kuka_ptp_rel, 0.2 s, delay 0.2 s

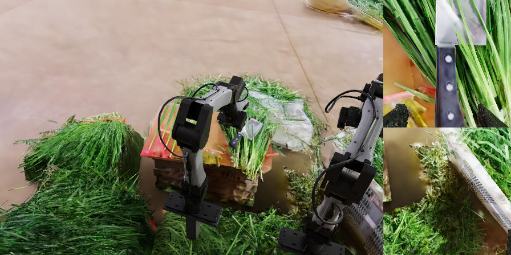R joints -14 76 100 -84 -5 -12, 273 -258 315, 49 -1 -87, -2 -100 1, 94. L joints -8 84 69 -53 5 1, 328 152 153, 36 -14 -92, -19 -98 7, 51. Camera -621 -27 976, 70 27 -65, 36 -93 0

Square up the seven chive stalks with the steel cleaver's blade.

L: PTP_REL {A1 -1.78, A2 4.26, A3 1.44, A4 -0.58, A5 -2.56, A6 -0.94}
